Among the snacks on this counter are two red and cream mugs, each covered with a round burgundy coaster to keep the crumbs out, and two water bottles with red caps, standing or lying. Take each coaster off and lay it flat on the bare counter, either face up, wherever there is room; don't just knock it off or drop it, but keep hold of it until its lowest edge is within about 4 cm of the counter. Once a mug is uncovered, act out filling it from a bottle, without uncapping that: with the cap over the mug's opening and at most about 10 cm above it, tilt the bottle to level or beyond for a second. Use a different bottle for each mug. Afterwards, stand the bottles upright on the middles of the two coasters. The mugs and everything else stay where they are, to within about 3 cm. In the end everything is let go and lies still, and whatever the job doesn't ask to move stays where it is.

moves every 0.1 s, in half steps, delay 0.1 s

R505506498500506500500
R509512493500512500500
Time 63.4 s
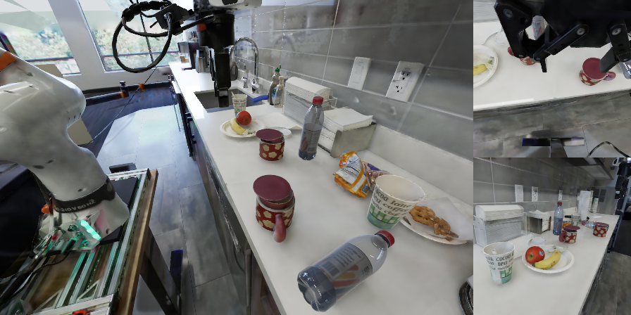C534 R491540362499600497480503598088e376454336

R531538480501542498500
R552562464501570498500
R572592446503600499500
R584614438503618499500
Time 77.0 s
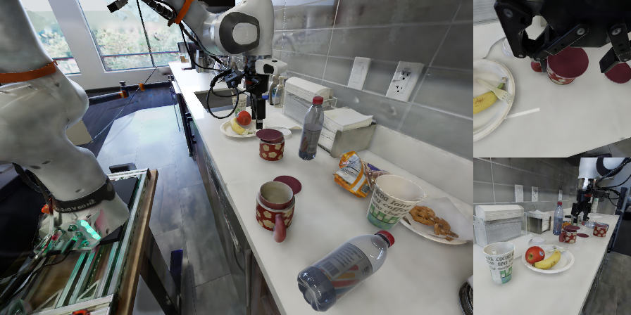C534 R516574405501600498490502599089e423454352

R495494507506492502500
R495494507506494502500
R495494507506494502500
R496494505504494501500
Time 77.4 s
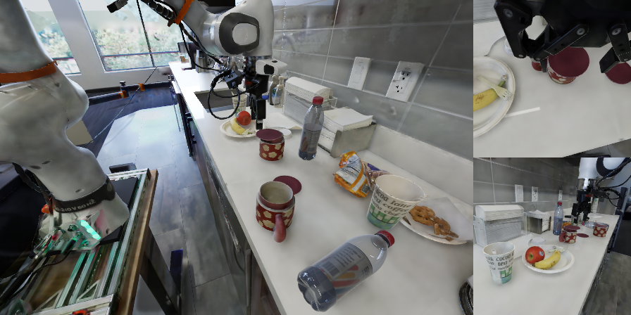C534 R515574405500600498487502599089e423454352

R497494503
R497494501
R498494499
R498496499
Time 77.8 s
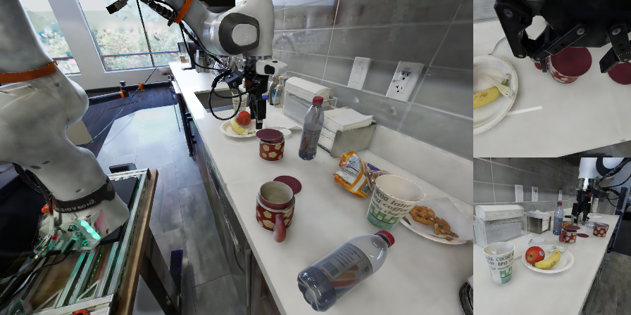C534 R515574406500600500485500599089e423454352

R499496497
hold
hold
R496502499
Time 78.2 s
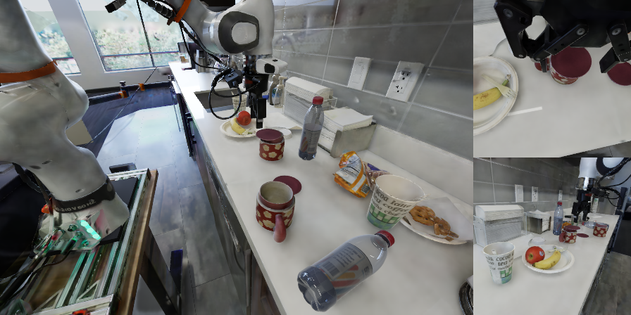C534 R515573406500600500485500599089e422454352

R496502499
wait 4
R500504500
R500508500
R499528497
R501546496
R504560495
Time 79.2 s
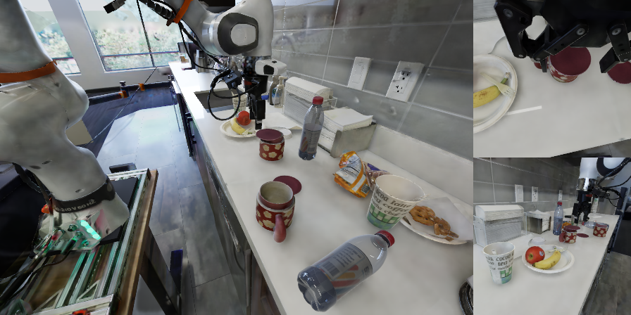C534 R515574406500600500485500599089e422454352

R508572495
R516572498
R520568497
R530554501
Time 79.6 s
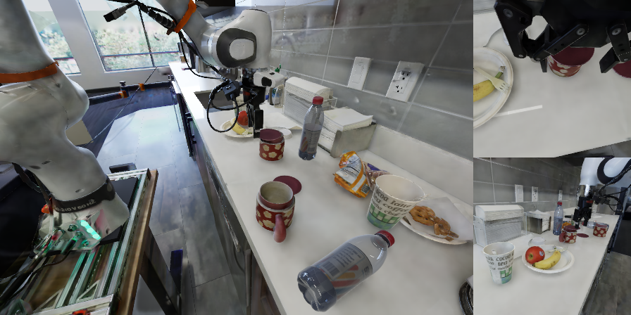C534 R513582405499600501485499599089e425455352

R537542503
R541530505
R544520508
R546514509
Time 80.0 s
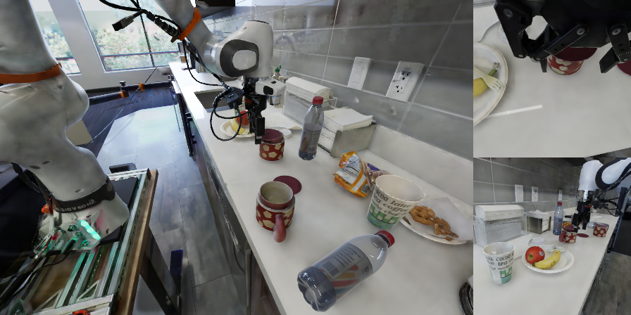C534 R515587404499600501484499599089e429457353

R544514508
R540514509
R534514506
R528514506
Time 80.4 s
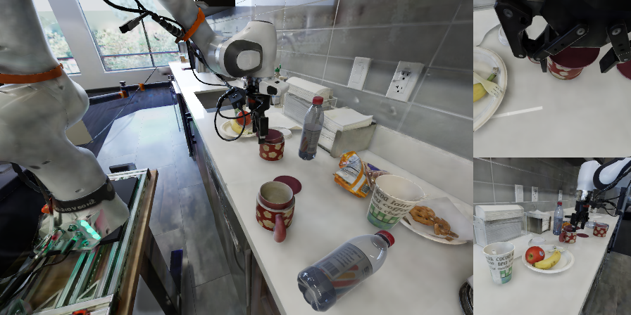C534 R517587405500600501484499599089e431457353

R524514505
R523514502
R523514502
R520512503
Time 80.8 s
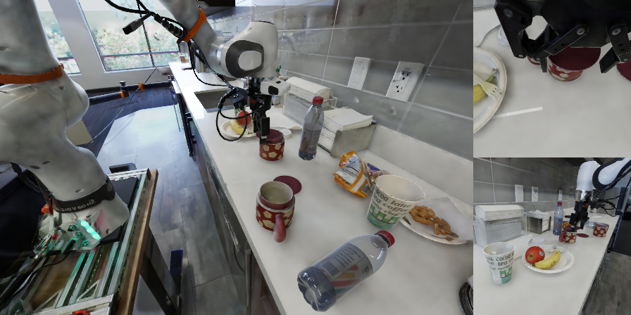C534 R519587405500600501484499599089e432458353

R513510505
R507506505
hold
R495496502
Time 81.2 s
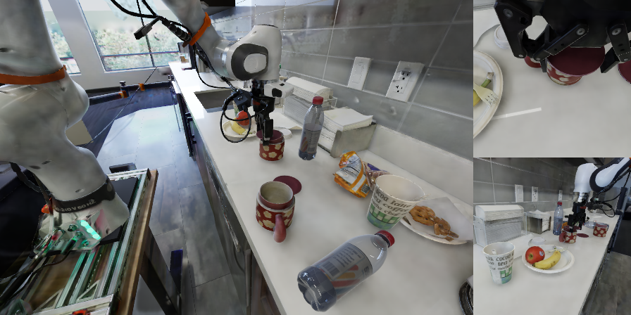C534 R521589405500600500485500599089e435459353

R494494500
R494494500
R494496498
R495496496
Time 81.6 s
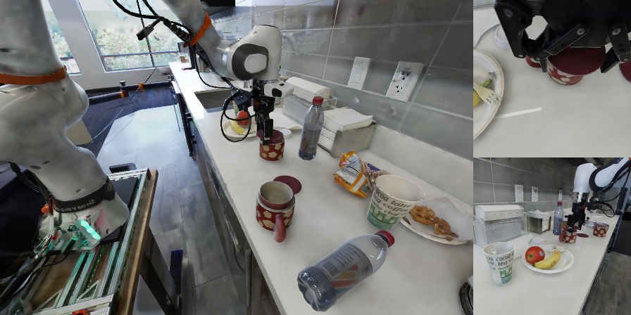C534 R521589406500600500485500599089e435460354

R495496496
R497496497
R497496497
R497496497
R497496497
R497498497
R496500499
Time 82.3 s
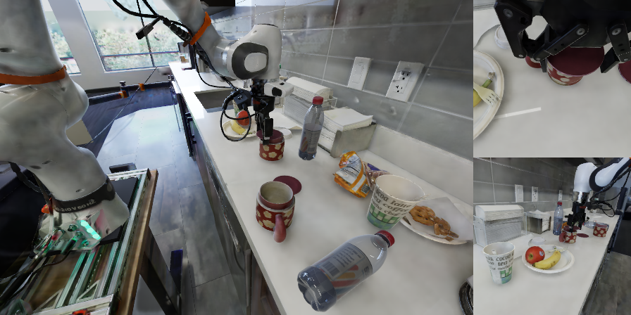C534 R521589406500600500485500599089e435459354

R496502499
R496502499
R496502499
R496500499500500500460
R498500499500500500460
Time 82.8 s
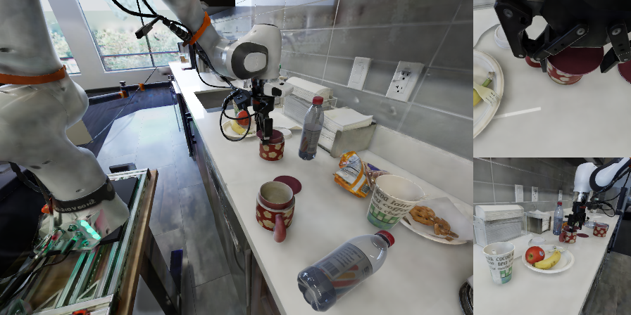C534 R521589405500600499485501599087e435459354

R500500500502500501460
R500500500502500501460
R502500501502500501460
hold
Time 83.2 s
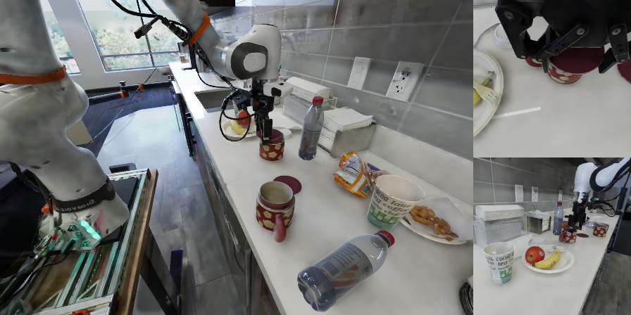C534 R521589405500600499485501599084e435459354

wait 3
R501492503
R501486503
R502468501
R500452500
R498452499
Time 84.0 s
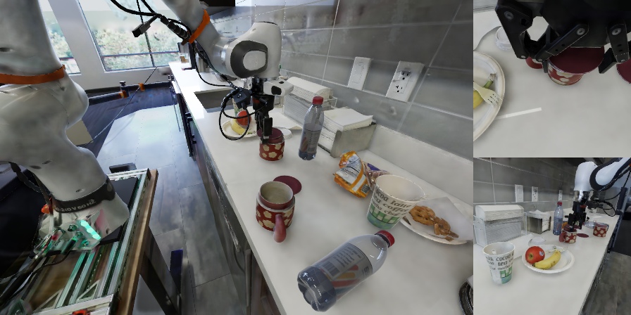C534 R521587405500600500486500599084e433459353

R500456500
R501472503
R501486503
R500496504
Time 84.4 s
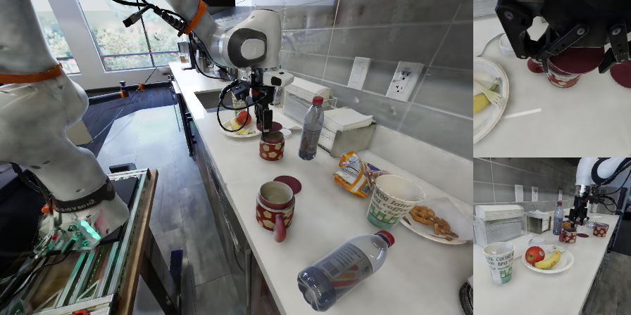C534 R521581405501600500487500599084e430457353

R500500504
R502500505
R502500505
R502500505
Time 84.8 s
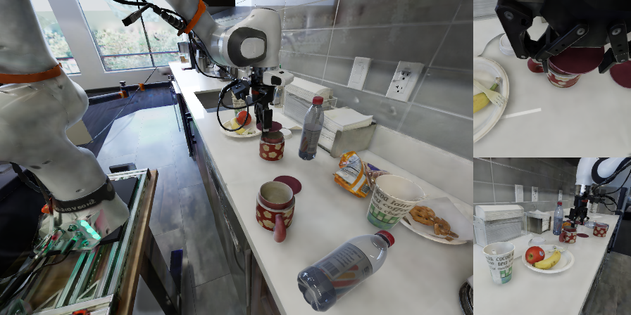C534 R520581405500600500486500599084e429457353

R504500506
R504500506
R505502504
R503504503
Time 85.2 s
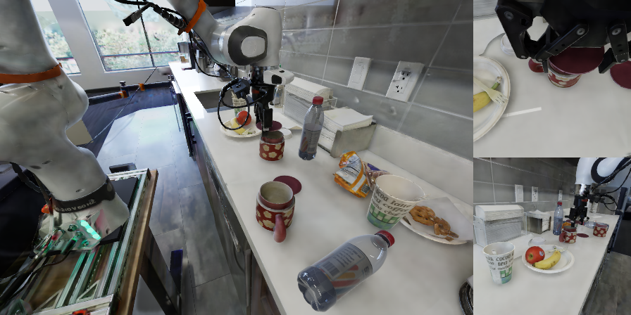C534 R520580405500600500485500599084e430457353

R504506501
R504506501
R502504501
hold
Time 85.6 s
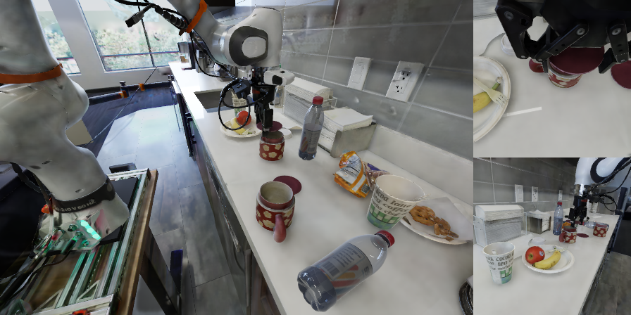C534 R521581405499600500485500599084e430457353

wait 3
R492498499
R482496497
R439498496
R398498493
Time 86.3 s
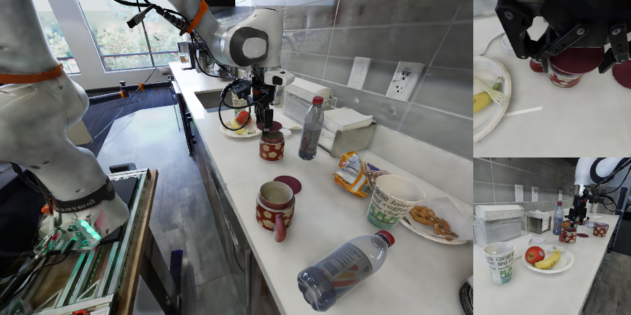C534 R520581406499600500485499599084e430457353

R358520486
R336538480498502493490
R351576475497502490490
R371608474497504490490
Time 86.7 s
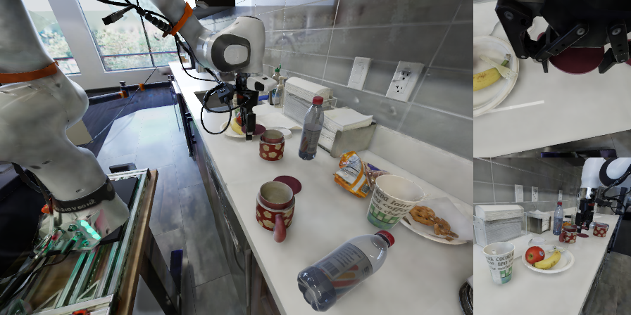C534 R504586407496600501484499599084e424455353

R411612475499506491490
R446606479498506493490
R475582486498504493490
R491564495500504494490
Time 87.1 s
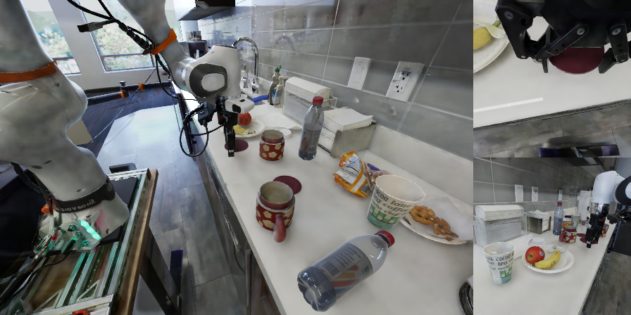C534 R490601405497600500484500599084e423455354

R499542497500504494490
R501526496500504496490
R501514496500504496490
R503504499498504493490
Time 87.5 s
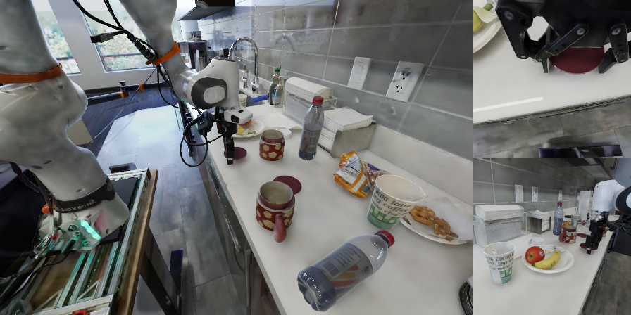C534 R489608404497600500484499599084e429457355

R504502500498504493490
R503500499498504493490
R503502499500504494490
hold
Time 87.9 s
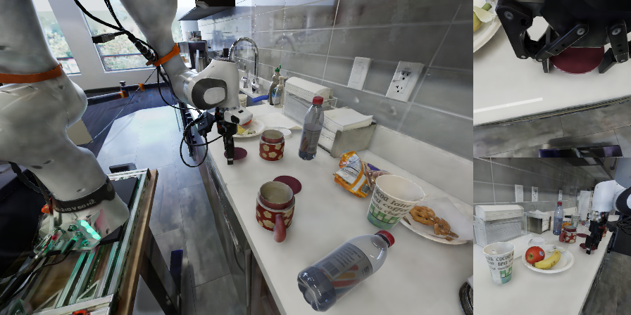C534 R490608404498600500485500599084e429457355

R497502497
R495502496
R495500496
R495500496
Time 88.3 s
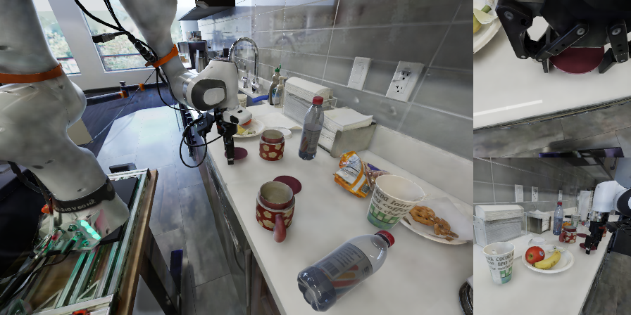C534 R490608405500600500486500599084e429457355

R495500496
R495500496500498500514
R495500496497498501505
R495500496497498501505
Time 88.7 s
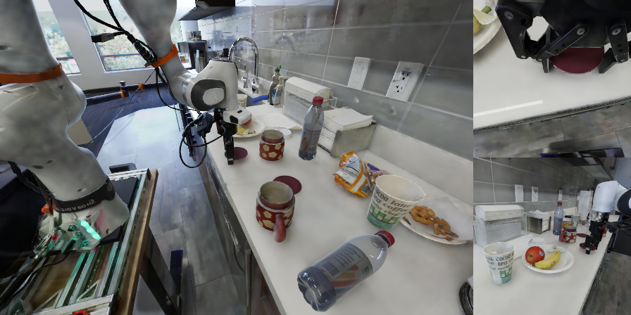C534 R490608405500600501486499599087e429457355

R497500497
R502496501
R502496501
R502496501
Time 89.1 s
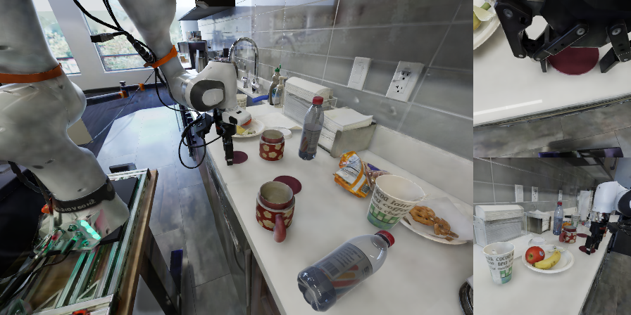C534 R489609404500600500485500599089e429457355

R502496501
R502496501
R502496501
R500492500
R498488499
R496468499501502496500
R496448500500504494500
R526420504501512481500
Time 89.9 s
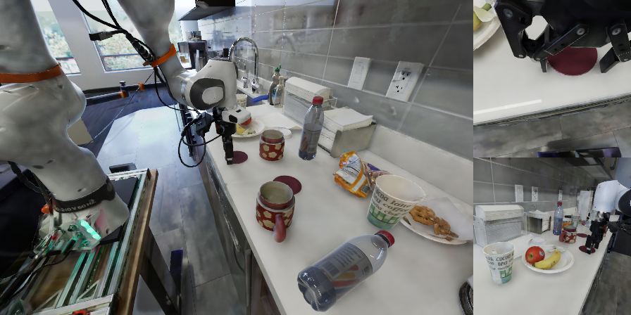C534 R489607404501600499485501599089e427456355

R557400509499518468500
R591392509497524456500
R616394510497526447500
R634402513497528445500
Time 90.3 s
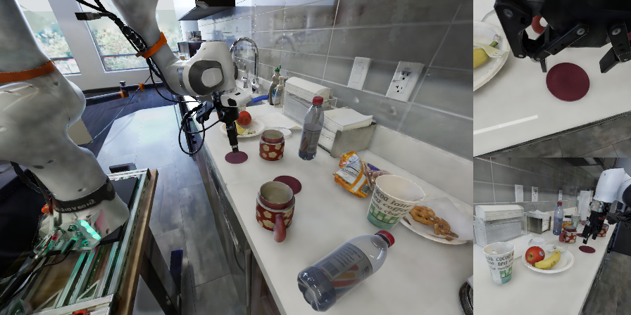C534 R498594405517599497493504600089e419453353

R646412515500528444500
R654422516502530445500
R659428516501530447500
R659438520500530449500
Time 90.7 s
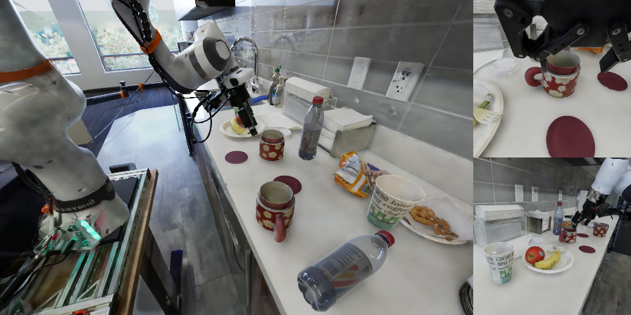C534 R519578406546588490509507599089e417453352

R660450524502528449500
R642474526503522458500
R623498525504518467500
R586520522503512482500
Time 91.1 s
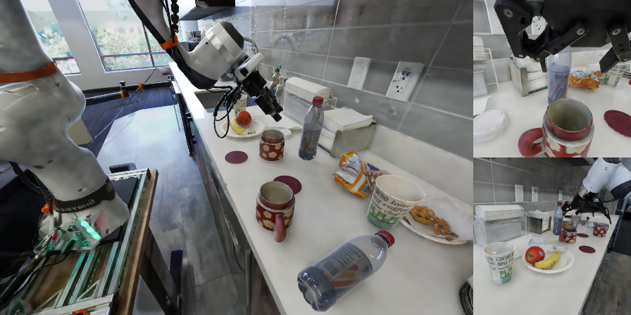C534 R540565405567571481525503597089e424455354

R557532519504506491500
R529536520
R514532518
R505530515
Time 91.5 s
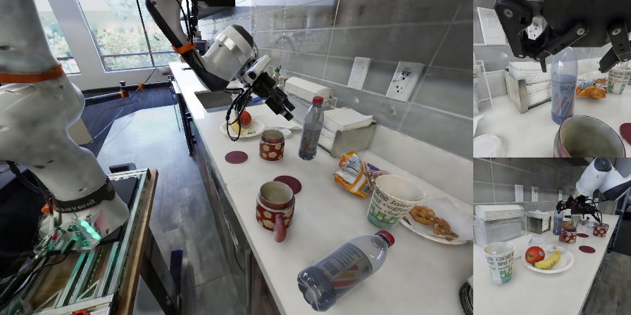C534 R549565406572565478529500596089e430457355

R503528514
R501528513500498506500
R501528513500498506500
R502526511500498506500
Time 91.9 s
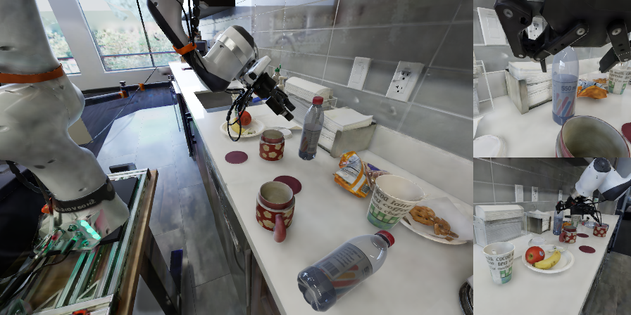C534 R549566407572565478529500596089e431458356

R501520509
R502512505
R501504503
hold
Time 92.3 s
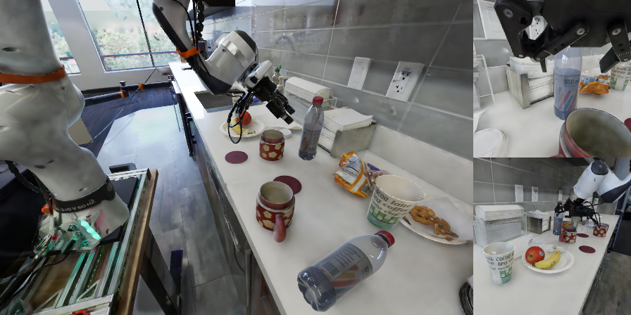C534 R550569408571567478529500596089e433459356

R497496501
R496496500
R496498499
R494498498
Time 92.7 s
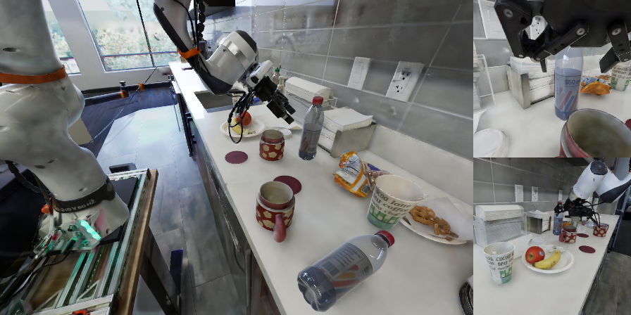C534 R550569408571567478529501596089e434459357

R496498499
R496498499
R496496499
R496496499
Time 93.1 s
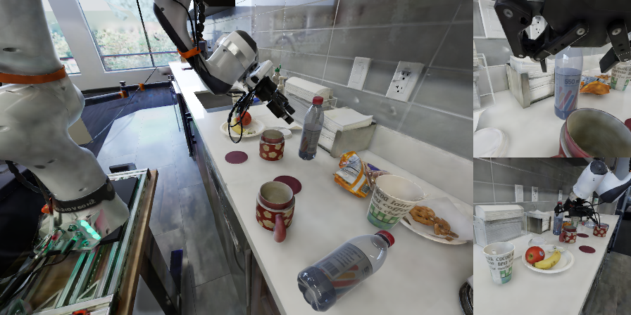C534 R550569408571567478529501596089e434459357

R503500497
R513504494
R542518484
R574532475
R592544471
R602554475
R588554482
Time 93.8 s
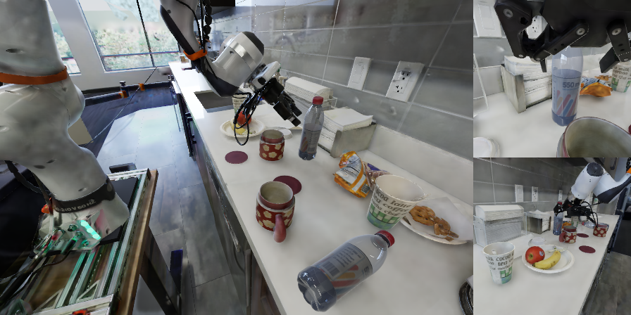C534 R557571404570567477530501595089e437461356

R574546492
R552534498
R538524502
R526516504
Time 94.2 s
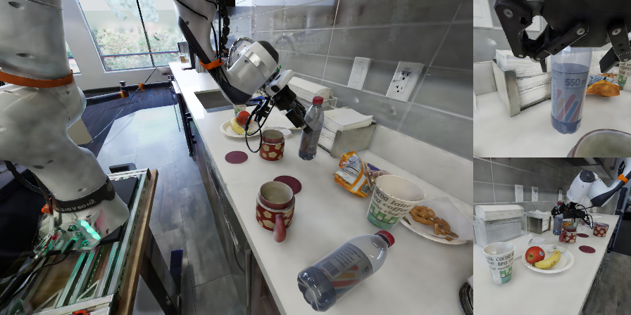C534 R565576402570568477530501595089e445466357

R521512502
R517512500
R515512499
R515512499
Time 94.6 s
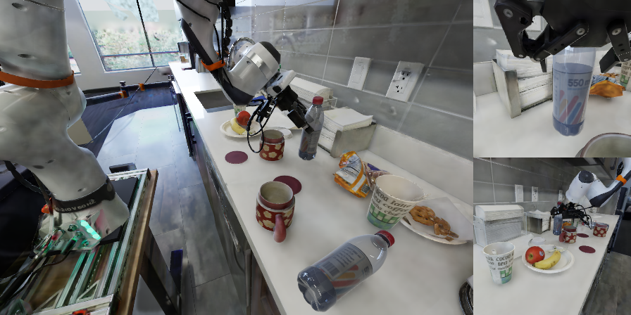C534 R566576402570568478530501595089e446466357

R513512499
R509510499
R506506500
hold
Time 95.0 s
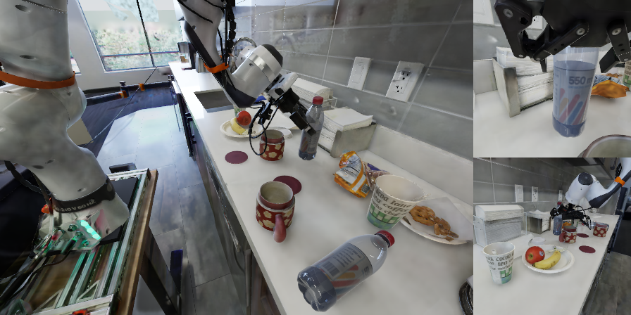C534 R568578402571567478528502596089e447468357

hold
R497496501
R496496500
R496498500
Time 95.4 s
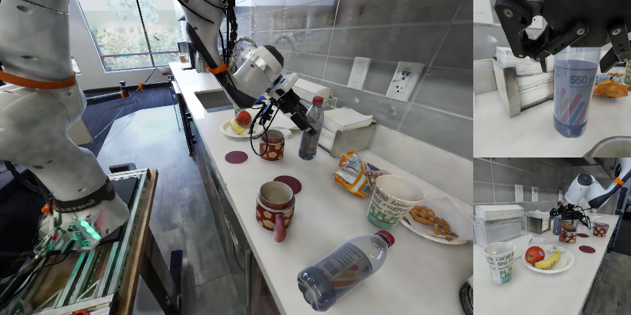C534 R568578402571567479528501596089e448468357

R496498500
R496498500
R496498500
R496498500
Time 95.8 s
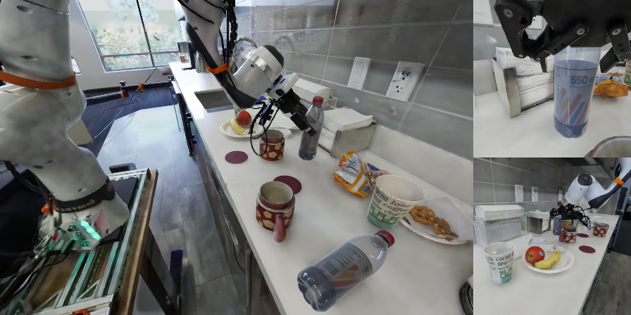C534 R568578402571567479529500596089e448468357

R496498500
R496498500500500500460
R496498500500500500460
R496498500500500500460
R496498500500500500460
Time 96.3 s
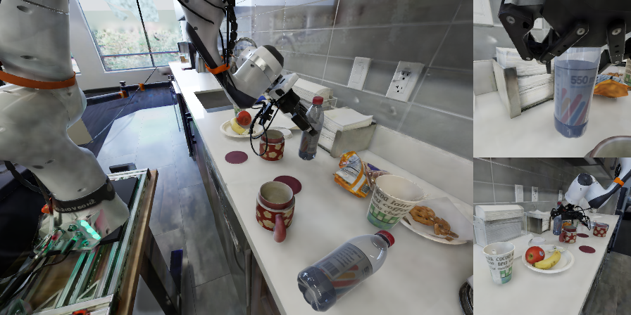C534 R568578402571567479529500596075e448468357

R496498499500500500460
R496498499500500500460
R496498499500500500460
R496498499500500500460
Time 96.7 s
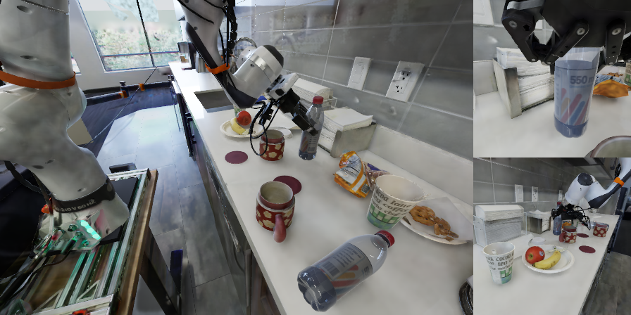C534 R568578402571567479528500596064e448468357

R496498499
R496498499
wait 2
R501494498
R501490498
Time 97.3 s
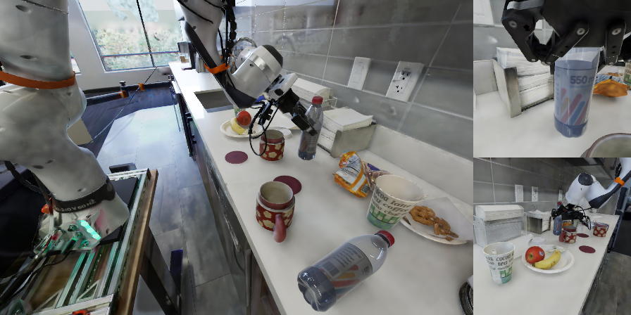C534 R568578402571567479528500596064e447468357

R503474499
R503460499
R503446499
R501442498
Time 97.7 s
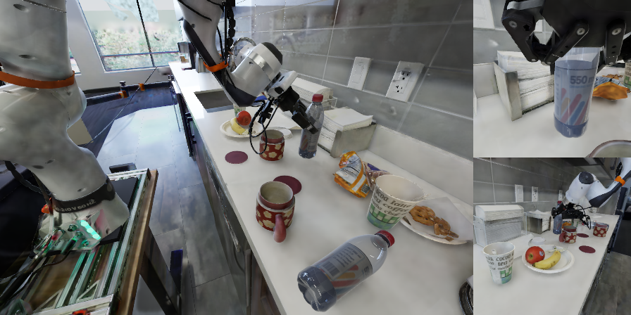C534 R568575402572567479529499596064e446467357

R499452497
R497466497
R498482495
R498494493
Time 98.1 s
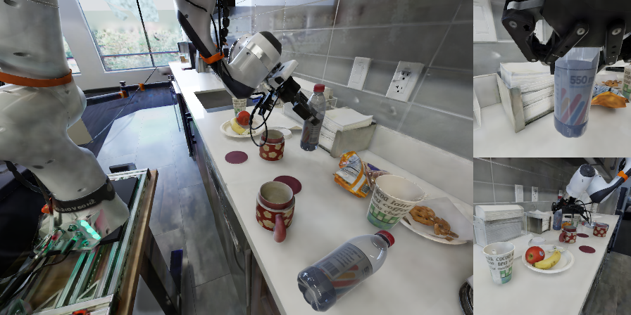C534 R568568403572566479529498596064e443464356

R500500494
R500500494
R502500494
R502498494
